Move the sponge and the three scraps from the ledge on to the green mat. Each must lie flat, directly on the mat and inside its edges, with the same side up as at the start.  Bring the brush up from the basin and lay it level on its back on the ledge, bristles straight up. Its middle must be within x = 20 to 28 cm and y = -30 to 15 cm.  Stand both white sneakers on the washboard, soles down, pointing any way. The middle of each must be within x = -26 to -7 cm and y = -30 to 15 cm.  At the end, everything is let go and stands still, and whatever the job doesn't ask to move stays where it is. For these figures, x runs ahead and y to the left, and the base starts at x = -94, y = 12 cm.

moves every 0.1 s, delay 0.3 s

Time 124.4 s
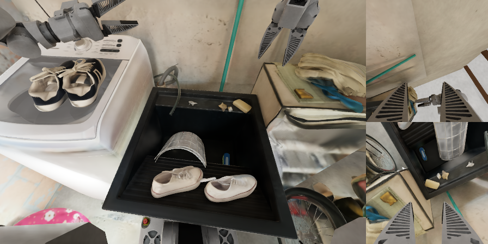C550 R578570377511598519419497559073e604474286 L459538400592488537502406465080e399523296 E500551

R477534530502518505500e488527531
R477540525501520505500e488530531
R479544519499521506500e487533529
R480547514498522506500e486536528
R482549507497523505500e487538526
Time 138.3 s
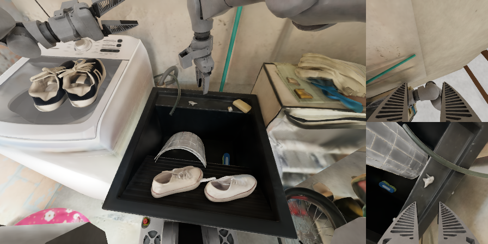C550 R522621395509599504460500592051e556517319 L459537400592488537502406465080e399523296 E500551

R501503500
R501502500
hold
hold
hold
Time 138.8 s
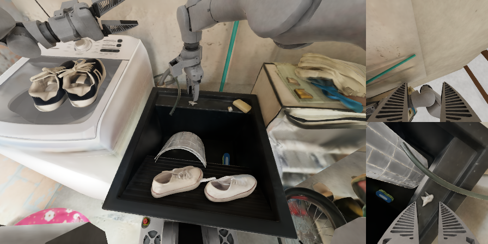C550 R513626392506600503458500591051e552523319 L459537400592488537502406465080e399523296 E500551

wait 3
R501505501500500500495
R503510503500500500495
R503513501
R501513498
R501511499
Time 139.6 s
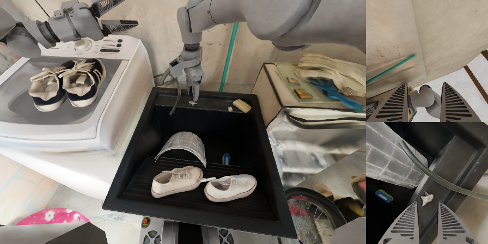C550 R513628393506600503458500591047e552525319 L459537400592488537502406465080e399523296 E500551

R501509500
R501509499
R501509500
R501508500
R501508499
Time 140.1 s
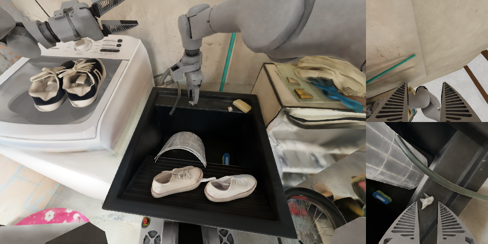C550 R514633393506600503458500591046e551530319 L459537400592488537502406465080e399523296 E500551

R502506499
R501506499
R501504499
R501503500
R502502500500500500495
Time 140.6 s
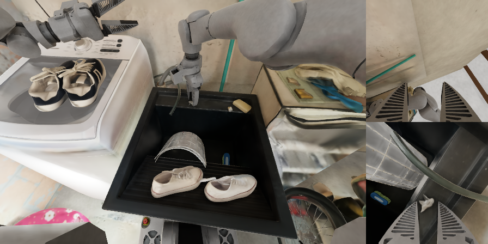C550 R513636393506600503458500591046e551533318 L459537400592488537502406465080e399523296 E500551

R502502499500500500495
R501501499500500500495e501503500
R501499500500500500495e500506499
R505502499499501500495
R504503498499501499495
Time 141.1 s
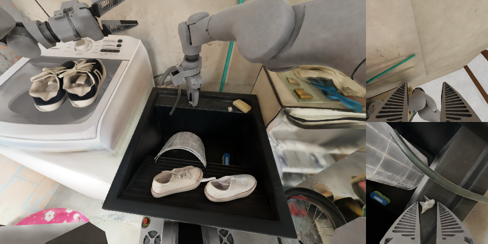C550 R512636393506600504457498590040e551534318 L459537400592488537502406465080e399523296 E500551

R500502498499500500495
R499501499499500501495
R501500500500500500495e500497501
R503500501500500499495e500495501
R502499500500500499495
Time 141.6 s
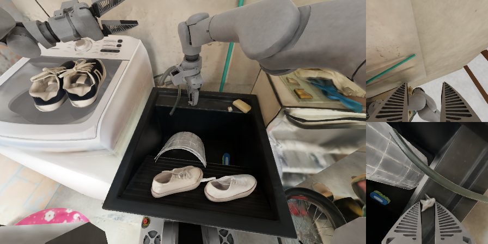C550 R513637393506600503458500591032e551536318 L459537400592488537502406465080e399523296 E500551

R497495501500499500508
R496492499e502496501
R498480501
R503469503
R519463501
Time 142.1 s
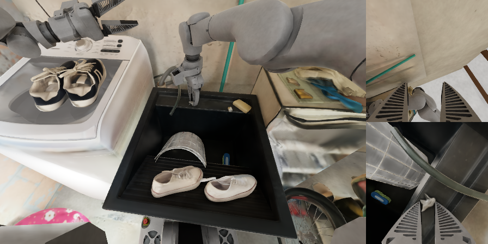C550 R514637393506600503458500591032e552533319 L459537400592488537502406465080e399523296 E500551

R533464496
R543461496
R545461497
R543462496
R541462496
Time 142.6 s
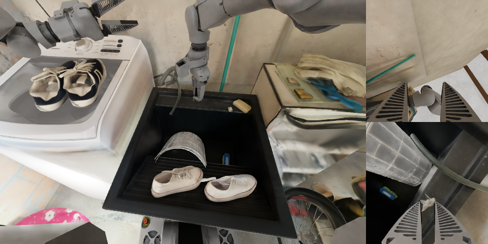C550 R522624390506600502457501590032e560515319 L459537400592488537502406465080e399523296 E500551

R541462496
R542463496
R542463496
R542463496
R542464496
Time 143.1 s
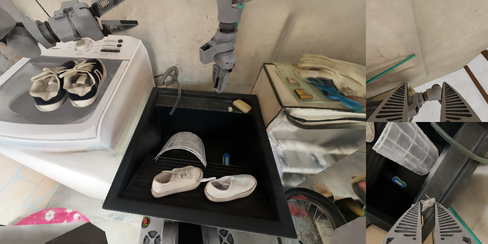C550 R544608385506600501459501591032e577495314 L459537400592488537502406465080e399523296 E500551

R542464495
R542464495
R543464495
R543464494
R543465494501500499500
